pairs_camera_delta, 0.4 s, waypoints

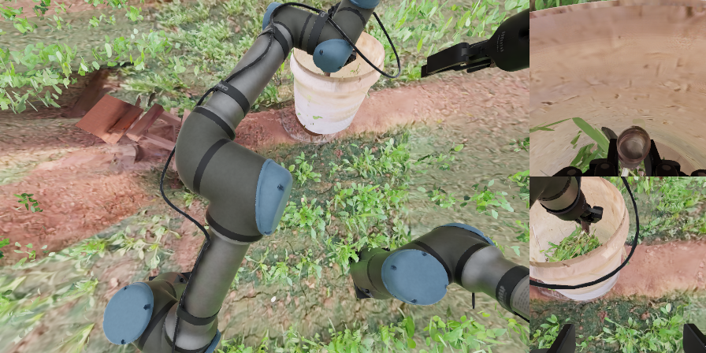R 355 -209 421, -3 -17 99, 99 -11 1, 88. L 227 -384 756, 6 1 100, 100 5 -6, 24. Camera 775, -3 -37 -93

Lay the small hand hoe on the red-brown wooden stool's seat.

L: position x=-23 y=-28 z=-159 rotation rx=+7.4 ry=+3.1 rz=-12.1 grip=-24
